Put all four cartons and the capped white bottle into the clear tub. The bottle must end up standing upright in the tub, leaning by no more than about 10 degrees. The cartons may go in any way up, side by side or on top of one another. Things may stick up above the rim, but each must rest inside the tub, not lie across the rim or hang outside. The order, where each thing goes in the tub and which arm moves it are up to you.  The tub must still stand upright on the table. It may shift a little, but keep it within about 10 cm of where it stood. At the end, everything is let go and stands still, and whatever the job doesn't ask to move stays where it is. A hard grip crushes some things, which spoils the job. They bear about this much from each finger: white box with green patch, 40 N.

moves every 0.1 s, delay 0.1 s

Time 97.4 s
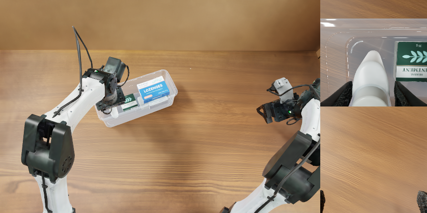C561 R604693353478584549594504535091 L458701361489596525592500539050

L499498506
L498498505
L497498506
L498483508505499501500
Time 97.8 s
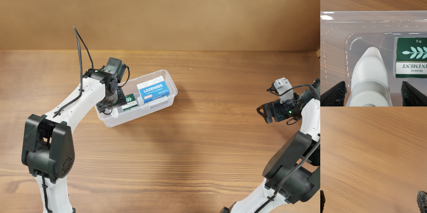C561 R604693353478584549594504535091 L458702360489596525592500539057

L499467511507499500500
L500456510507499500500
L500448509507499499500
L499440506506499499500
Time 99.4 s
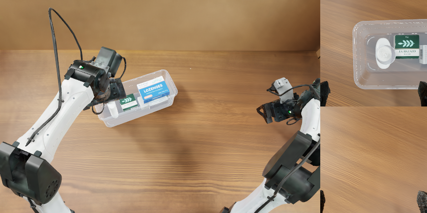C561 R604693353478584549594504535091 L456674352484592536593502537092

L495490493504497501500
L495490496504498501500
L496491497503498500500
L496491497503498500500
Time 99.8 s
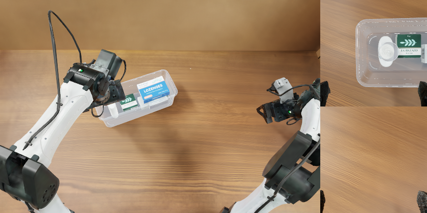C561 R604693353478584549594504535091 L456674351483591537593502538092

L496491497503498500500
L497492498503498500500
L498495499
hold
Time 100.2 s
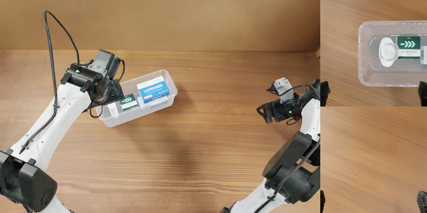C561 R604693353478584549594504535091 L455671350482590539592501539092

hold
hold
hold
hold
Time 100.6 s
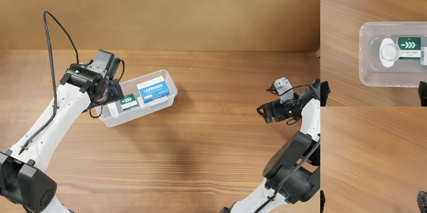C561 R604693353478584549594504535091 L455672350482590539592501540092

hold
hold
hold
hold
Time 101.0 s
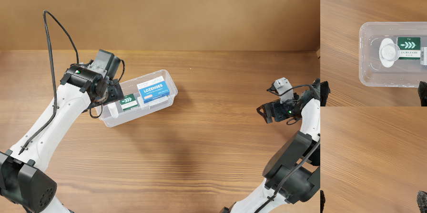C561 R604693353478584549594504535091 L455672350482590539592501539092

hold
hold
hold
hold
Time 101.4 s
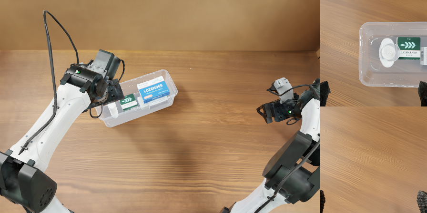C561 R604693353478584549594504535091 L455672350482590539592501539092

hold
hold
hold
hold
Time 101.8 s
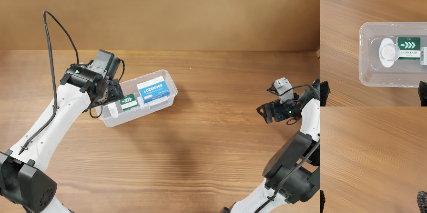C561 R604693353478584549594504535091 L455671350482590539592501539092

done
